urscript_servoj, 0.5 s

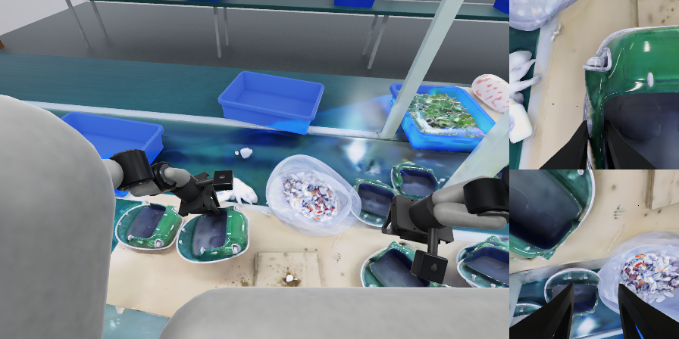R joints -45 95 -70 -134 -63 -23 -34, 338 -239 178, 24 12 -96, 22 96 17, 37. L joints -41 65 -64 -107 12 12 -44, 432 156 119, 4 -50 -86, -100 -1 -5, 14. Torso joints 664. Base. Camera 62 58 651, 70 0 -72, 0 -100 0
servoj([-0.7800, 1.6558, -1.2291, -2.3403, -1.0992, -0.4087, -0.5998]) # right
rq_move(151) # right
servoj([-0.7082, 1.1314, -1.1102, -1.8726, 0.2174, 0.2023, -0.7698]) # left
rq_move(215) # left
set_torso([0.664])
set_base([0.000, 0.000, 0.0000])

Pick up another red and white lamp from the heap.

servoj([-0.7338, 1.1533, -1.0681, -2.0839, -1.4428, -0.6735, -0.6805]) # right
rq_move(147) # right
rq_move(255) # left
set_base([0.000, 0.000, 0.0001])
